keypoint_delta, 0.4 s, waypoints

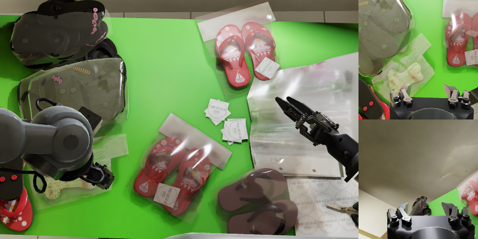R 210 837 246, -68 19 71, 51 82 27, 72. L -186 932 113, -2 100 -3, 87 0 -50, 71. Camera 1086, 0 97 24, 100 0 0

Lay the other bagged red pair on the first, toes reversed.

R500500500498497499502504501 L449500493504500498496500503
